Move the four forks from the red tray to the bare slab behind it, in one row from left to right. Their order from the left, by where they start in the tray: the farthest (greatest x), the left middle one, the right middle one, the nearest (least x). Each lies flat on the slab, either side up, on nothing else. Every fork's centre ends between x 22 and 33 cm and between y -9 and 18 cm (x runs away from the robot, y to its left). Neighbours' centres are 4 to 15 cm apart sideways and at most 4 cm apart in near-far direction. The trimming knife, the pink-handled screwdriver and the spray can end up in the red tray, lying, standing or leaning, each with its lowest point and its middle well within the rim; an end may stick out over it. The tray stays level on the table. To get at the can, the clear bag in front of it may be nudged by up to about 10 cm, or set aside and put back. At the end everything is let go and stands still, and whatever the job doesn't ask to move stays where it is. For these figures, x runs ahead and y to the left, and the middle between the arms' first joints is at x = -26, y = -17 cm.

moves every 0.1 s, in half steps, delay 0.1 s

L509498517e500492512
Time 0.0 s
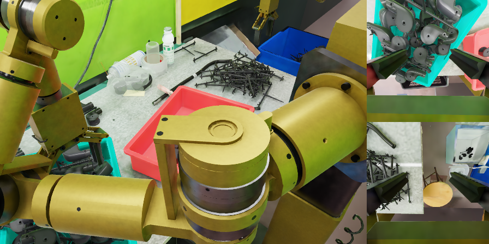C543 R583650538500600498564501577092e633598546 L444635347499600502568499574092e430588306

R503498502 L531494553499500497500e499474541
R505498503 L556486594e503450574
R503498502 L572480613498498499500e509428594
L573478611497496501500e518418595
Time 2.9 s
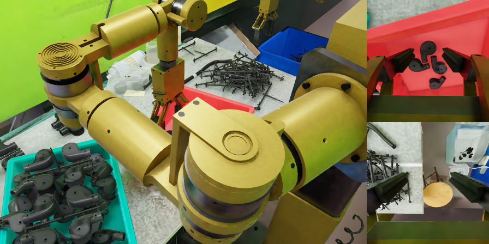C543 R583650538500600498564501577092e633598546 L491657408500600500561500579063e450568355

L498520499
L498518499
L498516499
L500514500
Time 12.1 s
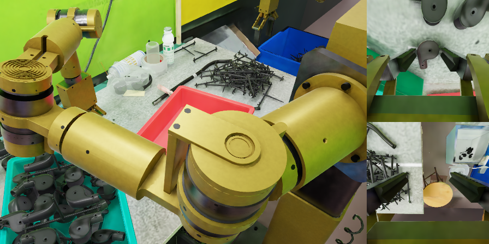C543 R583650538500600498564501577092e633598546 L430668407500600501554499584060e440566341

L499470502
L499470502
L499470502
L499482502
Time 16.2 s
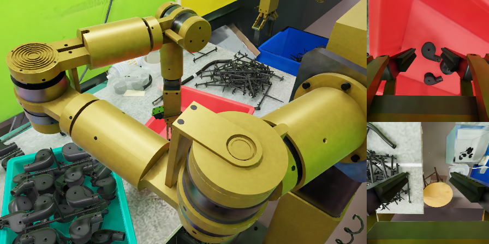C543 R583650538500600498564501577092e633598546 L494658391501600500501500600060e444563346

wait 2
L500508500500502500500
L502516501500504500500
L501516498
L501514498
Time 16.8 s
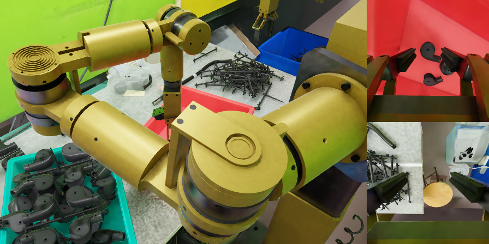C543 R583650538500600498564501577092e633598546 L494660391501600500502500600060e444565347

L500514500
L500512500e500524504
L501512498e500526504
L504512498
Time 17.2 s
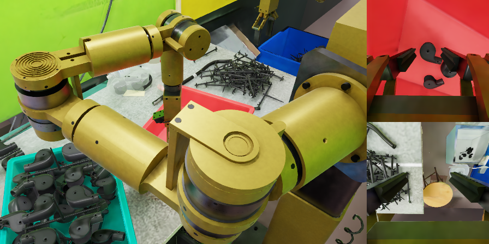C543 R583650538500600498564501577092e633598546 L494663391501600500503500600060e444568347

L501510498
L500508500
L500508500
L501506498
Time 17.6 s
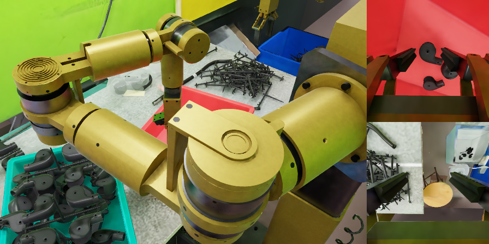C543 R583650538500600498564501577092e633598546 L494664391501600500503500600060e444570347

L501506498e501522503
L500506500e501524503
L504508498
L501506498
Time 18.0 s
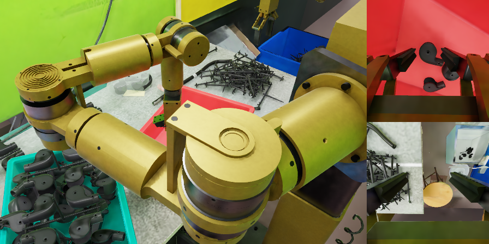C543 R583650538500600498564501577092e633598546 L494666391501600500503500600060e443573347

L500504500
L500504500
L500506500e502520504
L500506500e502522504
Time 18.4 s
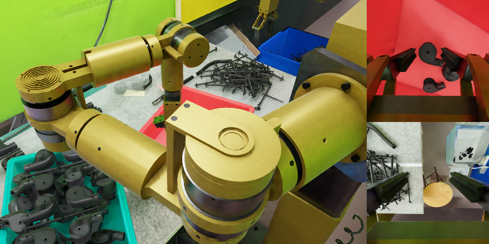C543 R583650538500600498564501577092e633598546 L494666391501600500503500600060e444574347

L504506498
L501506498
L500504500
hold
